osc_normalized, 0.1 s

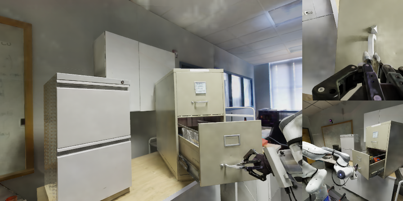R 381 -245 220, 92 10 -37, 38 -18 91, 13. Camera 38 500 533, 81 -58 2, -58 -81 -3

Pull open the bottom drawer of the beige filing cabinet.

[-0.008, 0.000, 0.007, 0.000, 0.000, 0.000, -0.17]
